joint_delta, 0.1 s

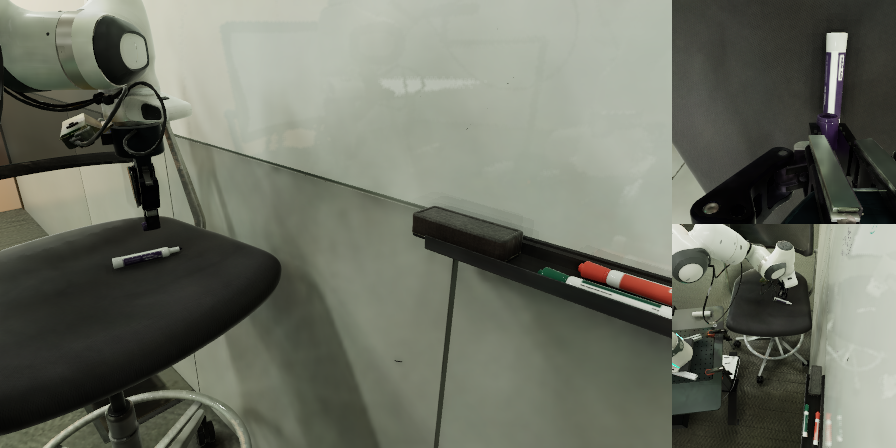R joints 22 33 6 -108 -7 140 59, 560 298 58, 0 -1 -100, 45 89 -1, 17. Camera 155 -373 336, 76 54 -37, 58 -82 -1

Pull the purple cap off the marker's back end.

R471589499637503451448484
